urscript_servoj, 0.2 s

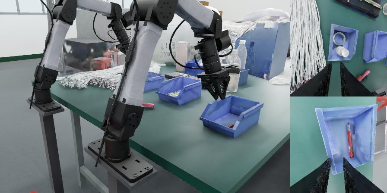R joints 1 112 90 -59 16 9, 404 -299 96, 15 -28 -95, -19 -95 25, 28. L joints 4 115 105 -61 17 -6, 461 242 157, 33 -27 -90, 5 -95 31, 21. Camera -289 -683 357, 63 70 -33, 74 -67 0
servoj([0.0230, 1.9567, 1.5668, -1.0299, 0.2832, 0.1620]) # right
rq_move(179) # right
servoj([0.0642, 2.0010, 1.8271, -1.0584, 0.2959, -0.1009]) # left
rq_move(198) # left

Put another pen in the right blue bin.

servoj([0.1053, 1.8876, 1.5323, -1.0843, 0.2715, 0.3642]) # right
rq_move(176) # right
rq_move(196) # left
